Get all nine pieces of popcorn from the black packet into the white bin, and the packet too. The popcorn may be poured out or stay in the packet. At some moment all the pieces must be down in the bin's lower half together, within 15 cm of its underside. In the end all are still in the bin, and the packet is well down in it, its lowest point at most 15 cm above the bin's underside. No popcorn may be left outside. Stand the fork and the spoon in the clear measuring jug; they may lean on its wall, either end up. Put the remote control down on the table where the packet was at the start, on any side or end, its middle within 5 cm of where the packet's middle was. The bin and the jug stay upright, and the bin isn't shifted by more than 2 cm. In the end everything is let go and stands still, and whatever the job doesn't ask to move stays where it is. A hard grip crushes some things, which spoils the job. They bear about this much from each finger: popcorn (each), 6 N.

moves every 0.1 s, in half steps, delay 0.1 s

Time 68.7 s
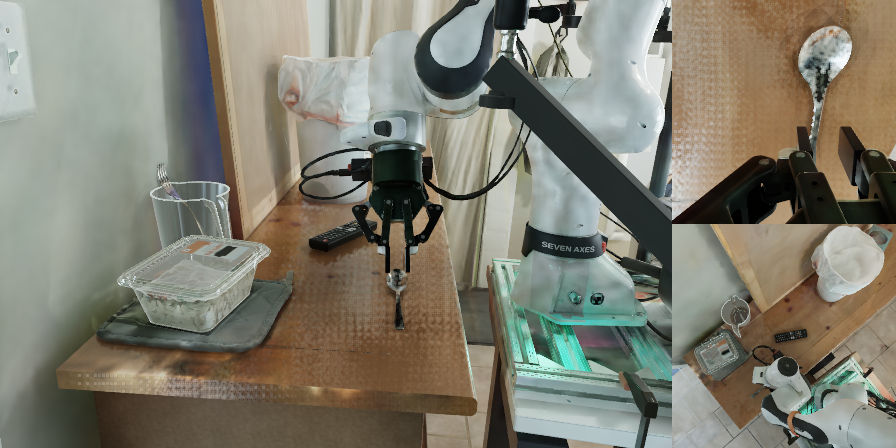C518 R523582445499591459599496489024e610450499

hold
hold
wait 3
R503512497
R503524494
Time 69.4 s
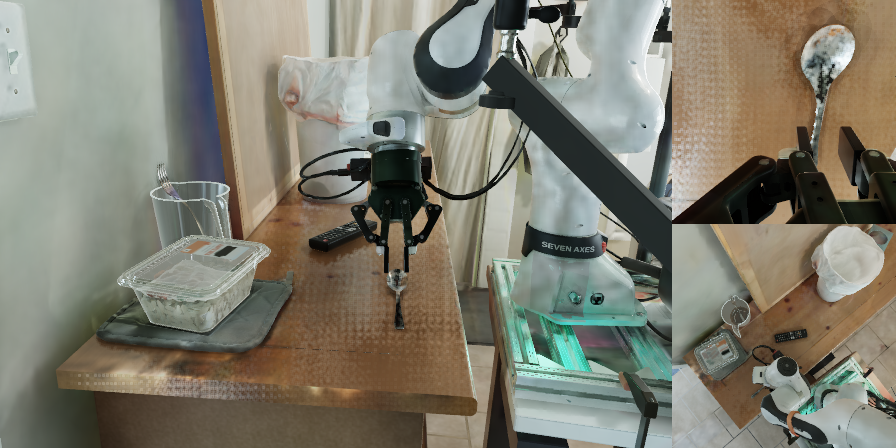C518 R523582445499591459599496489024e610449499

R501536493500498500500
R503546494
R503544497
R501540499
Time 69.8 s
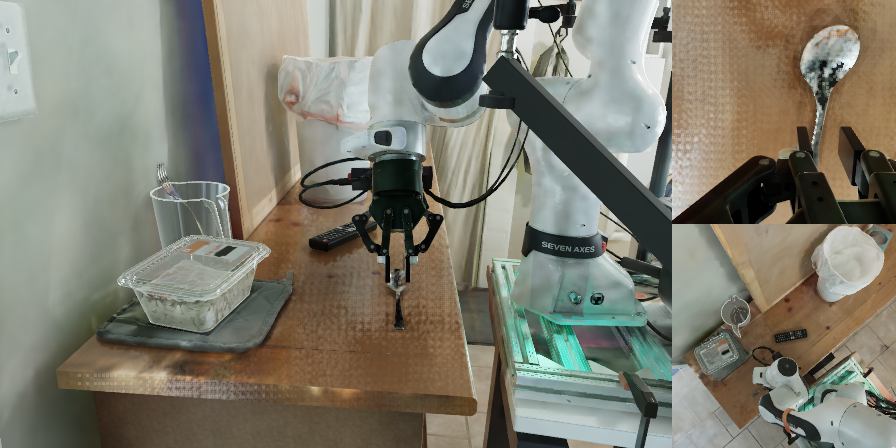C518 R523586443499591457599496490024e605449498

R497526500
R494514500
R494506500500498500476
R494502500500498500476
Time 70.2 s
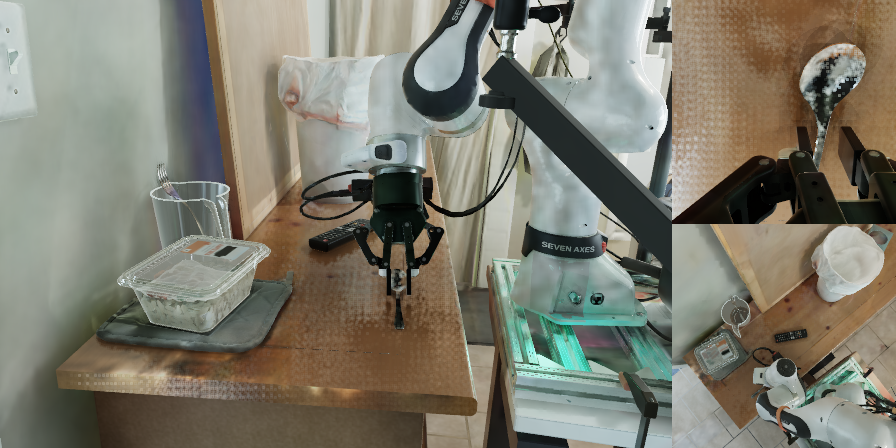C518 R524590443500591458599496490022e600448495

R497502500500500500479
R500502500500500500489
R501480499500500500494
R501460501500500500494
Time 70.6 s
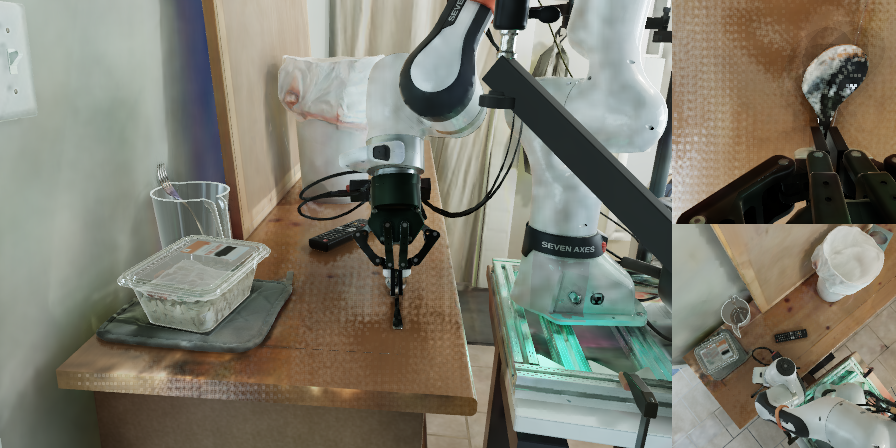C518 R523590443500591458599496491006e600448495

R500420503501498501494
R501382501e636520541
R489354509504496504494e652526536
R478342521510490509494
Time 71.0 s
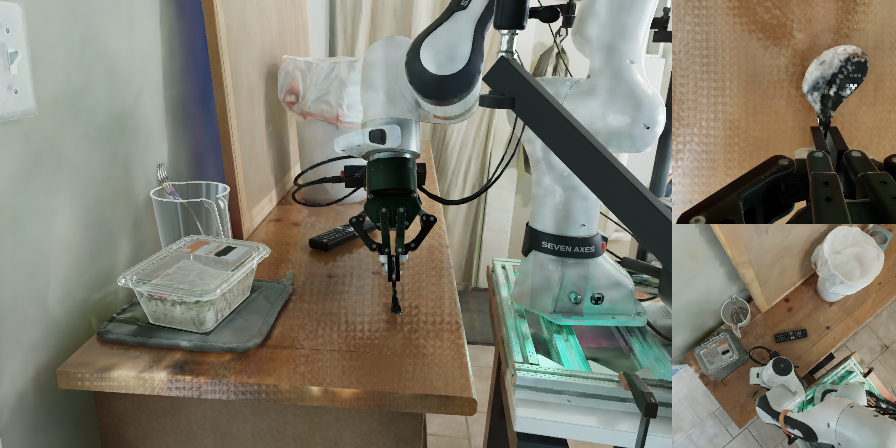C518 R521582442501591459600496494006e606449497

R455344540525478517494
R434354554535470521494
R411366564548462525494
R395378569553456528494
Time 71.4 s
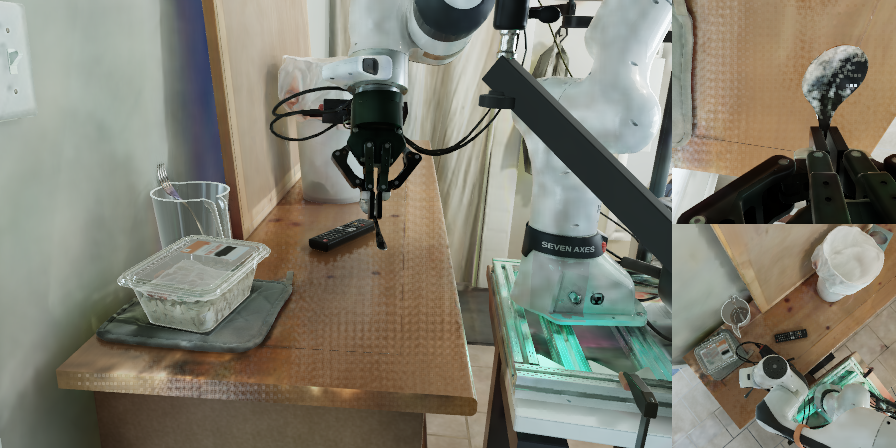C518 R513559446496594467599507508006e620451499

R380392574558452529494
R369406578561446529494
R356424582563444529494
R348436585565442527494
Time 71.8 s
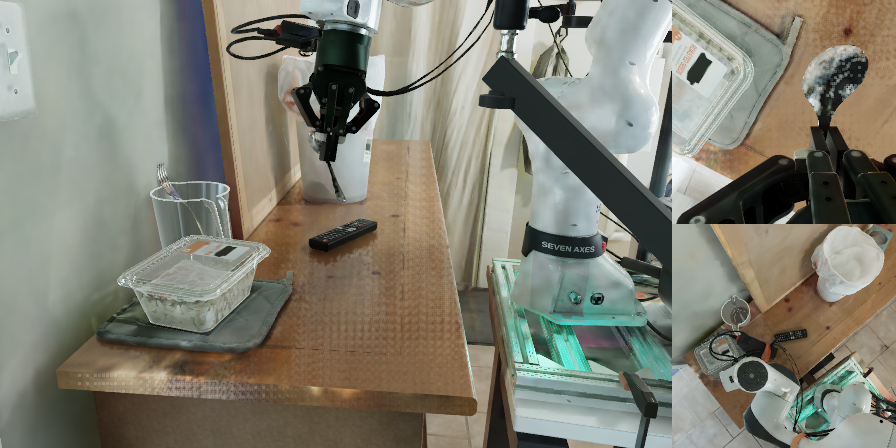C518 R497543454485598487593519532006e619451496

R341448584563442529494
R335456582564442531494
R340468576559446530494
R350474571555450529494
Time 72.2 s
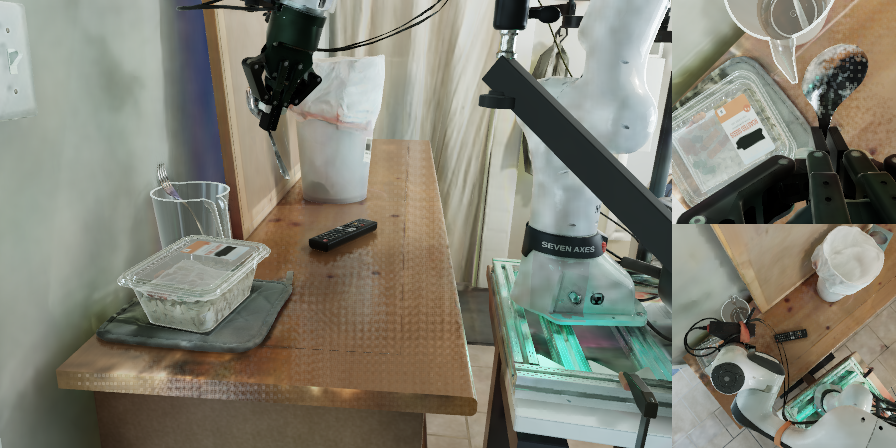C518 R472533467466593511571518568006e607448491

R367482562548456525494
R381486556542460522494
R400488547535468518494
R417490540529472516494
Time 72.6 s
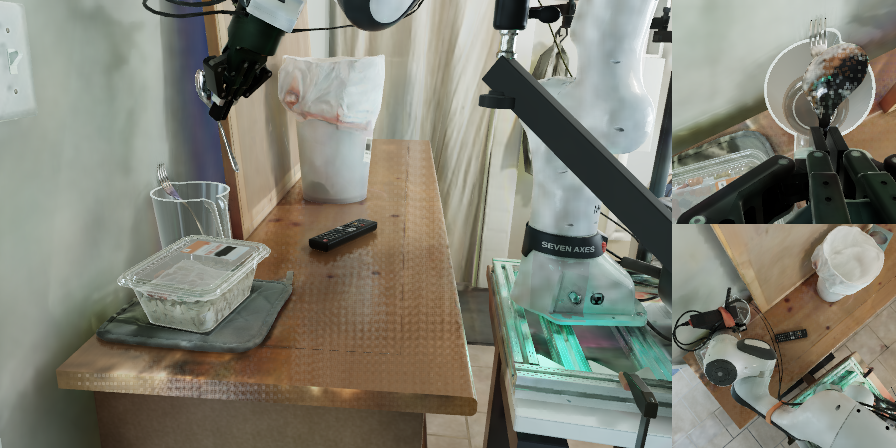C518 R453530475450584522551509585006e597448488

R436490531523480513494
R453492525517484511494
R469492515512492508494
R482494511507496504494
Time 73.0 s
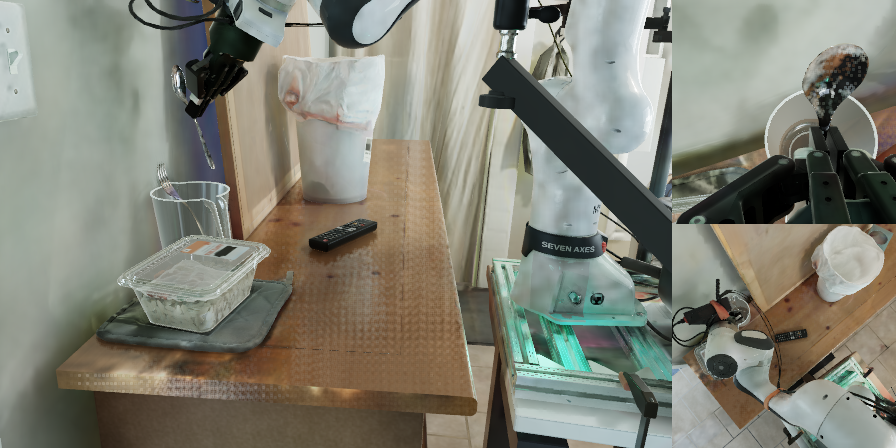C518 R444530479443579524542503591006e591448487

R489494509504498504494
R493494507
R495494509
R495496509
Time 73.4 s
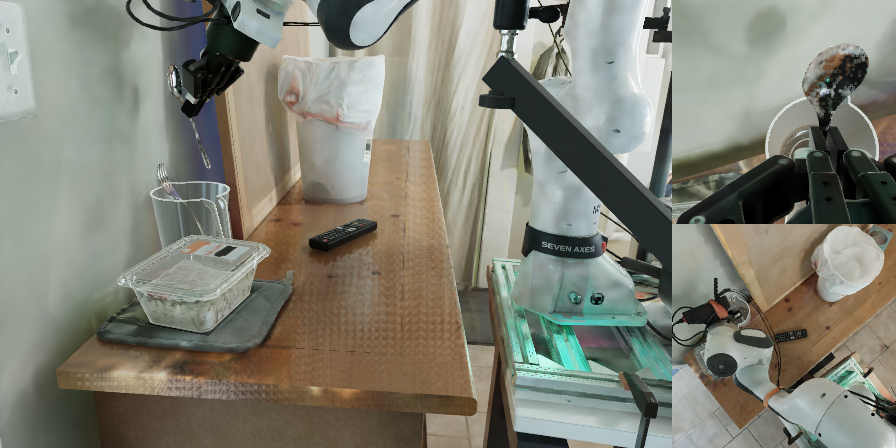C518 R443529479442578524540502592006e590448486

R496496507
hold
hold
R501500496
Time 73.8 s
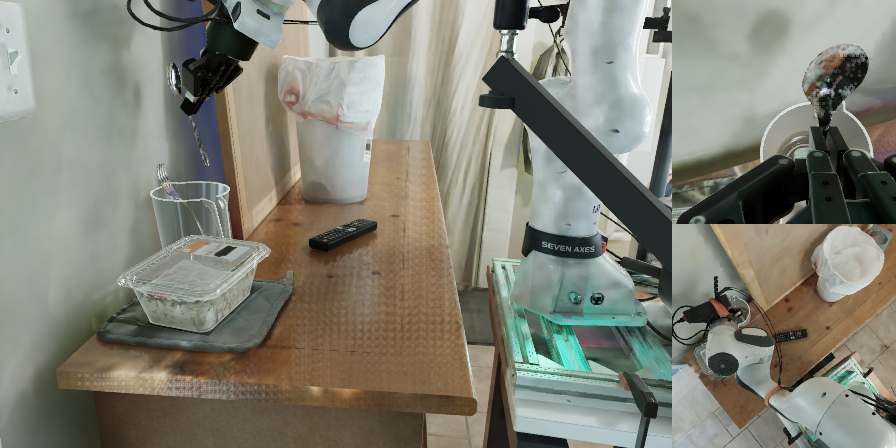C518 R442529481441577525539501592006e590448487

R501502496
hold
hold
hold
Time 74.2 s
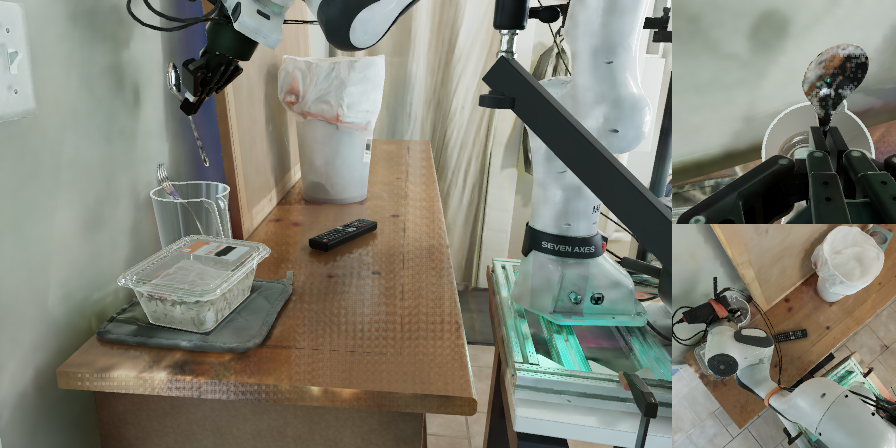C518 R442529481441576525539501592006e590448486

hold
hold
R490518505
R482534508
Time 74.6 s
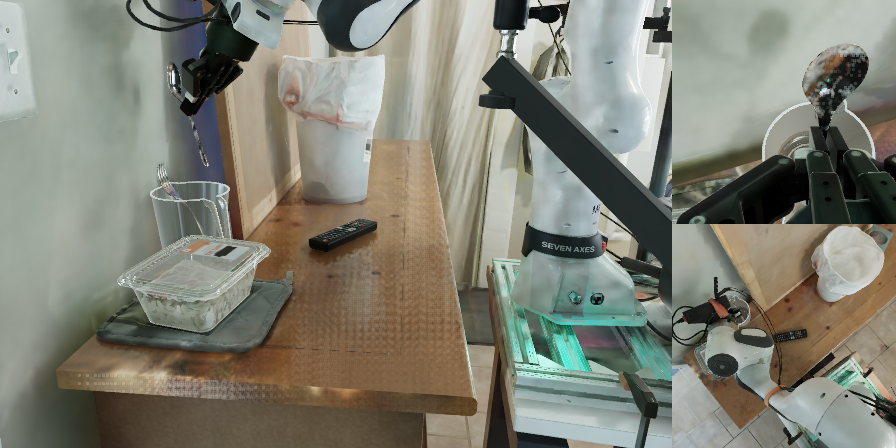C518 R442529481441576525540501592006e590448486

R471570514
R464600516
R469624513
R479638508
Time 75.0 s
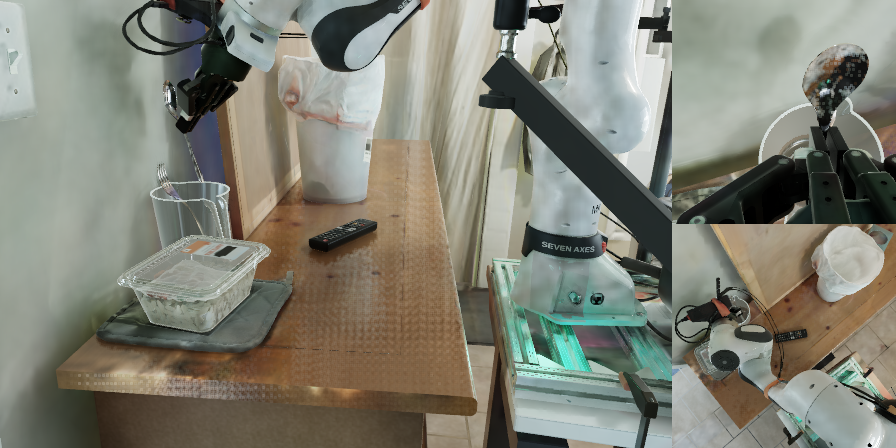C518 R439538482440576525540501592006e584449486

R487628505
R493612502
R496586502
R496564502
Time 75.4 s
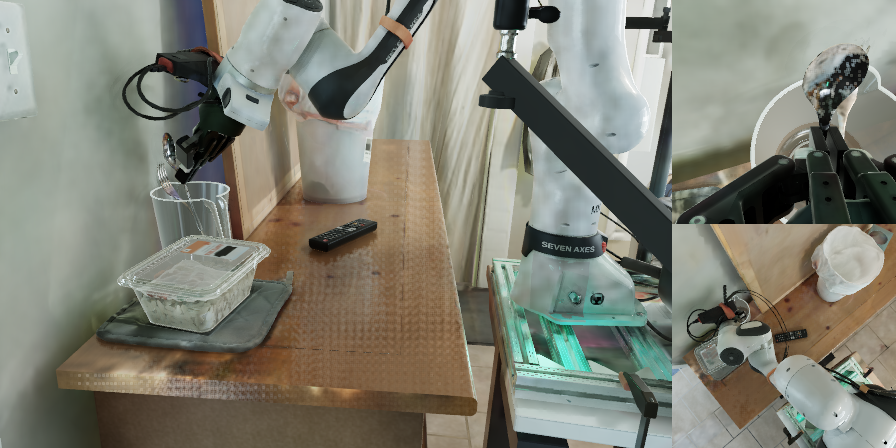C518 R438559483441577525540500592006e572453484

R493544502
R490530502
R492516500
R492506500
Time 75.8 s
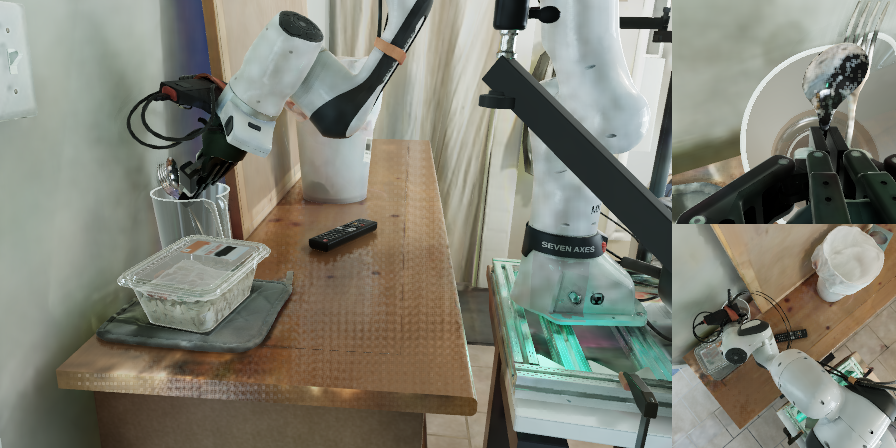C518 R438567483441577525540501592006e567454484

R493498499501500501517
R493494499501500501517
R493494499501500501516
R494494500501500501507
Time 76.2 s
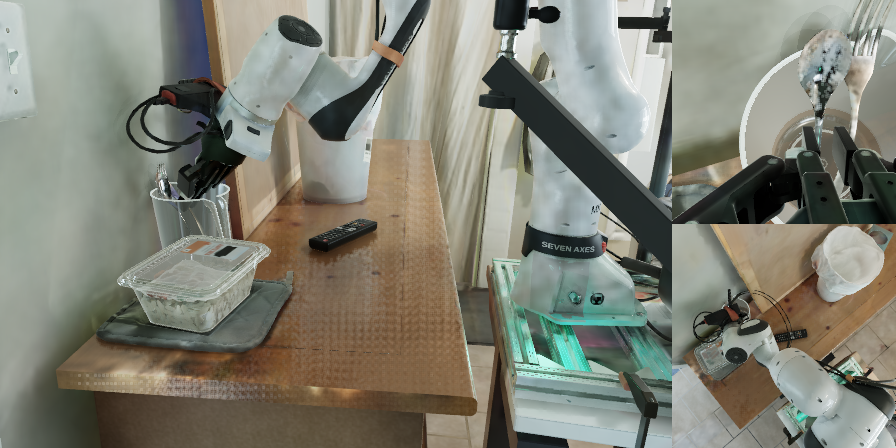C518 R438568483441577525540501592020e566455484

R496496499
R496498499
hold
hold
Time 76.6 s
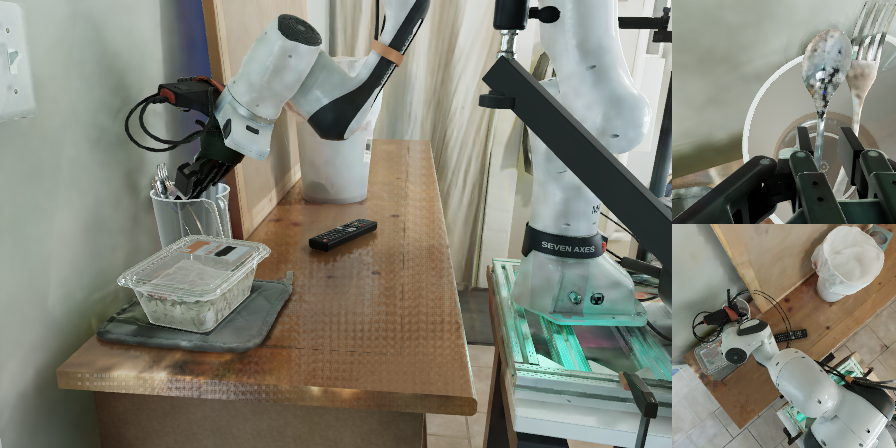C518 R437567483441577525540501592024e566455483

hold
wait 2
R511486497
R522472491
R545442481
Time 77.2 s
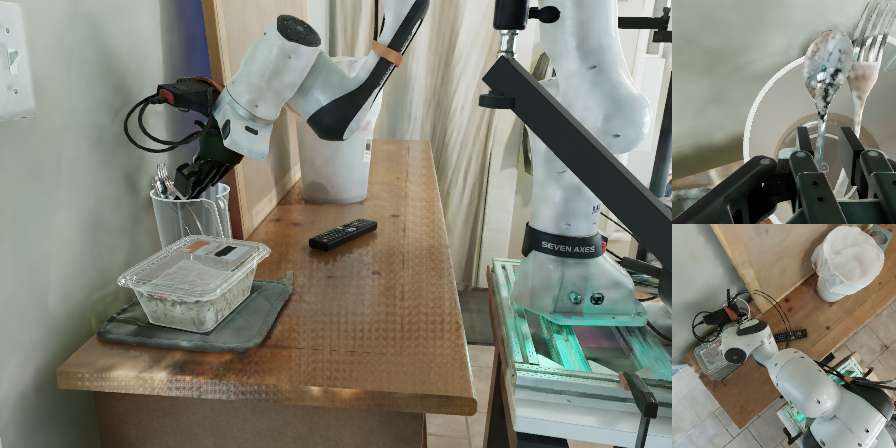C518 R437567483441577525540501592024e566455483

R568416476
R590400474503500497529
R606394473504500496529
R608406477504498496540
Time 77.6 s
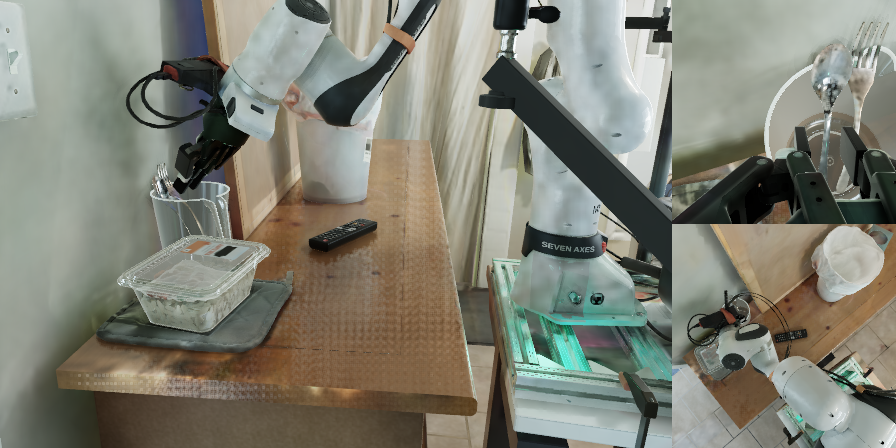C518 R439559479439576525540503591026e572453484

R603420483503498494540
R587444491503498494540
R572462496504498493534
R555482499504498493525
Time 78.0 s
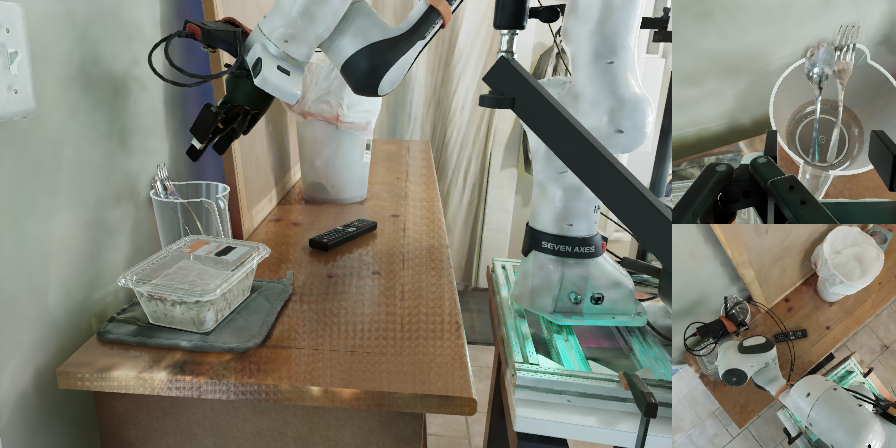C518 R449545475439575525541503591067e588449486

R543494501504498493517
R535500503503498494508
R530502503503498494500
R530500503503498494500
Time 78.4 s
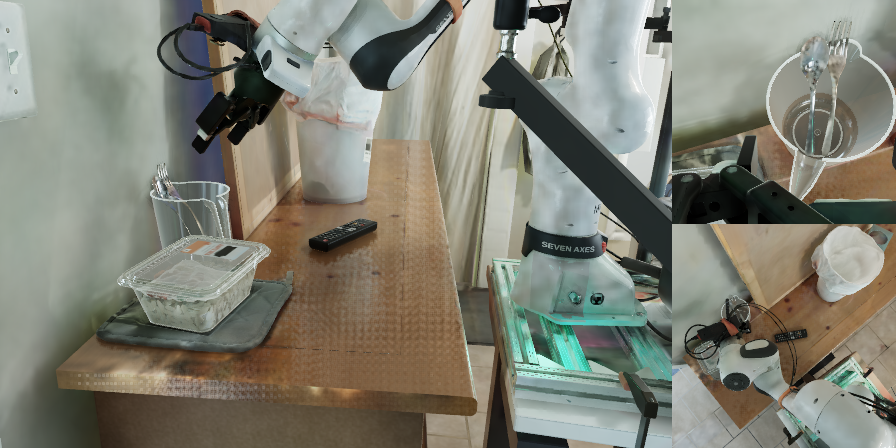C518 R452544475439575525540503591088e592448487

R527498503503498494500
R524496503
R519496503
R510496504
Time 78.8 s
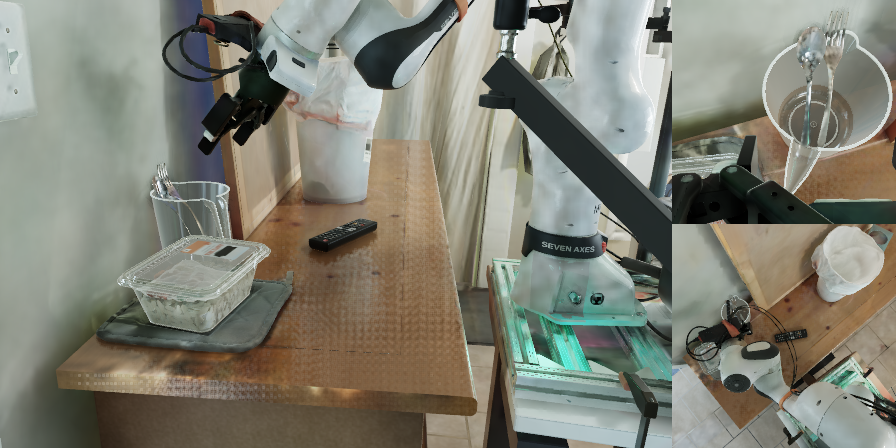C518 R454544474441576525540501592088e594448487

R503498506
R499500504
R494502503
R494502500
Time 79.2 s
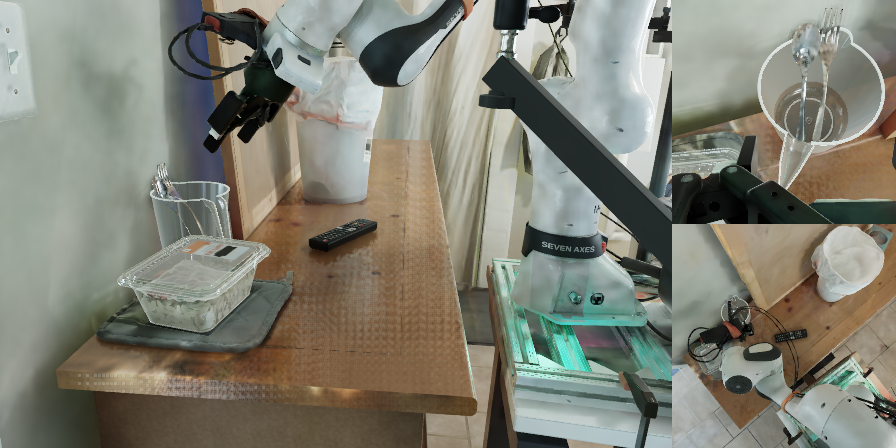C518 R456543475441577525540500592088e596448488

R496502499
R494502497
R494502497
R496502499
R496502499
R496502499
R496502499
R496502499
R496502499
R496500499
R494500497
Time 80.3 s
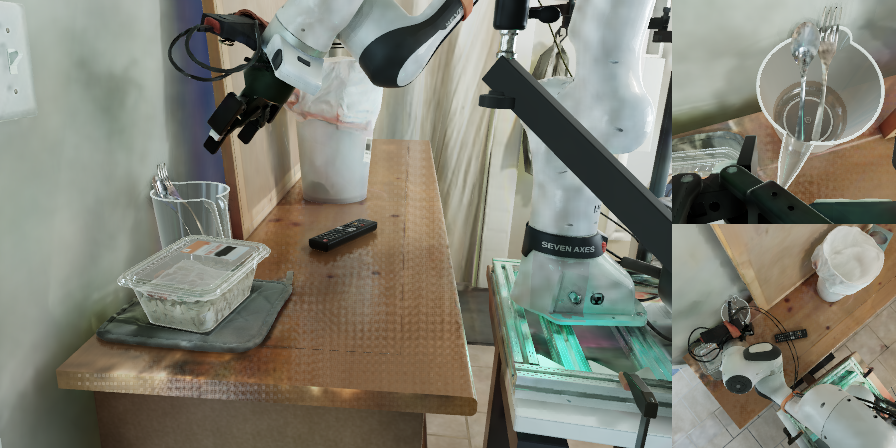C518 R456544475441577525540500592088e596448488

R494498497
R496498499
hold
hold
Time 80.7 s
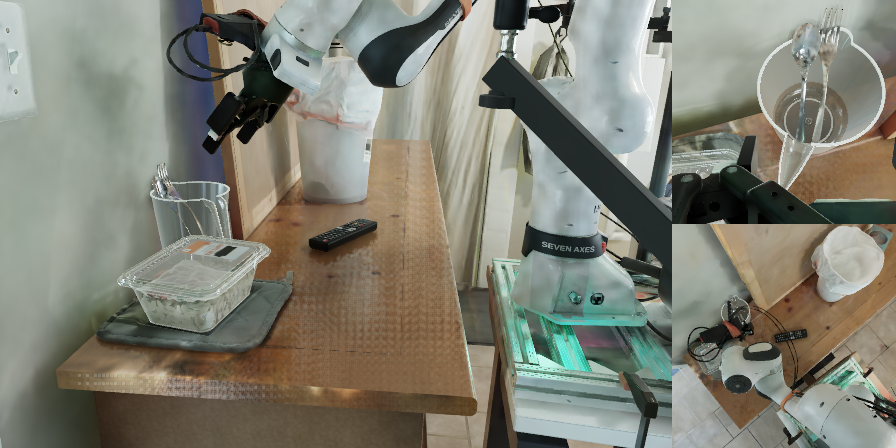C518 R455543475441577525540500592088e595448488

hold
hold
hold
hold
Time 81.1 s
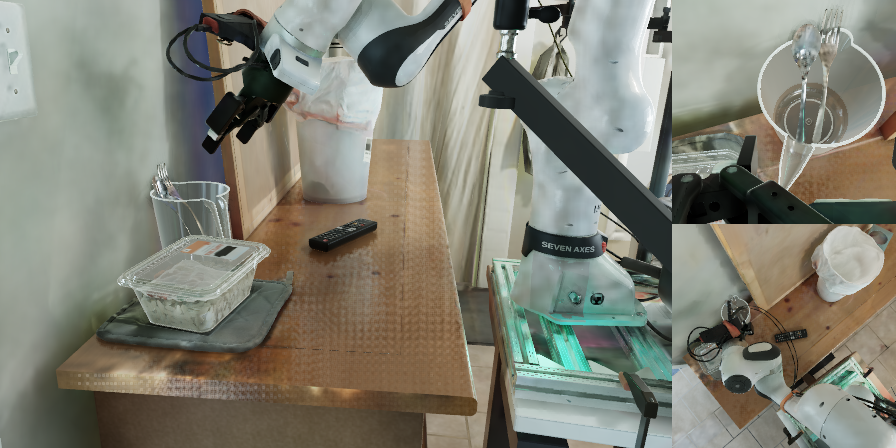C518 R455543475441577525540500592088e595448488

done
